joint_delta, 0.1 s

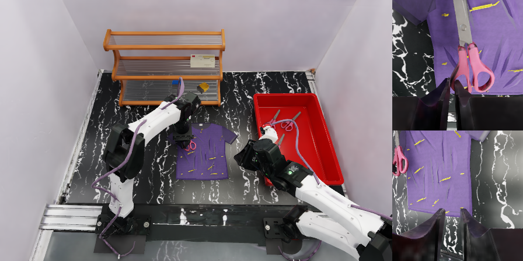R joints 42 55 35 -20 12 48, 228 -117 136, 70 34 -62, 0 -88 -48, 20. L joints -32 115 92 -64 -3 -36, 306 101 75, 9 0 -100, 8 -100 1, 6. Camera -142 32 947, 51 2 -86, 2 -100 -1

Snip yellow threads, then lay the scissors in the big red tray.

R546540493552543528501 L436490518509520525494
